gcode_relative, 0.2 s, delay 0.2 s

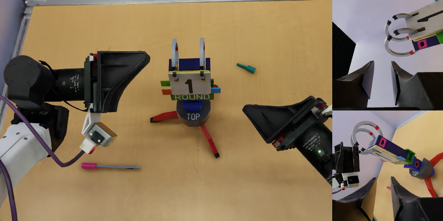R 295 -80 248, 79 61 1, 36 -45 -82, 25. L 352 117 308, 1 -100 2, 42 -1 -91, 30. Camera 2 -2 854, 43 12 -90, 6 -99 -10

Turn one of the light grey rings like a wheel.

T1 G91 G1 X0.0 Y0.0 Z0.0 A0.0 B0.0 C0.0 S25.1
T2 G91 G1 X0.2 Y0.7 Z0.1 A0.1 B0.3 C0.2 S30.1
